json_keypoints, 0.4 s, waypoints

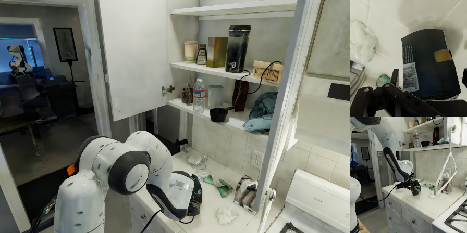R 575 50 69, 58 -14 -80, -25 91 -33, 88. Camera -82 -394 895, 70 59 -39, 64 -77 0
{"arm": {"points": [505.4, 66.3, 165.5, 588.4, 0.8, 87.1, 561.6, 99.2, 51.0]}}

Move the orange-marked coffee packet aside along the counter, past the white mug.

{"arm": {"points": [504.7, 67.1, 168.1, 582.9, 19.7, 83.1, 565.9, 81.8, 60.4]}}
